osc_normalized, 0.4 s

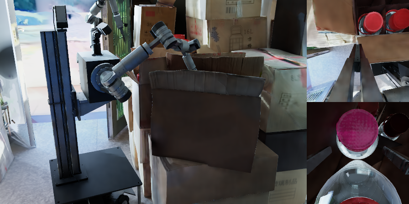R 529 -312 843, 43 -16 -89, -33 -94 1, 92. L 266 357 1094, 26 -7 -96, -27 -96 0, 0. Camera -349 -1654 1395, 36 87 -34, 92 -38 0

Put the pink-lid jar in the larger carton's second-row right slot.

[0.091, -0.052, -0.295, -0.010, -0.032, 0.185, -1.00, 0.000, 0.000, 0.000, 0.000, 0.000, 0.000, 1.00]
